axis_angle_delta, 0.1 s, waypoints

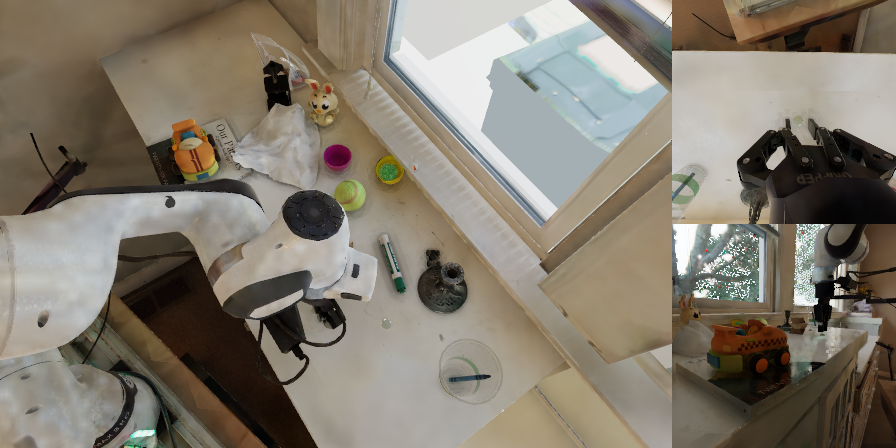R 366 -182 27, -2 0 -100, 27 96 0, 38. Camera 203 -356 811, 35 29 -89, 65 -76 1

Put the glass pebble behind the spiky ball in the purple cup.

position: 0.0 0.1 -1.5; rotation: 0.38 -0.90 -0.20 0.9; gripper: 3.9
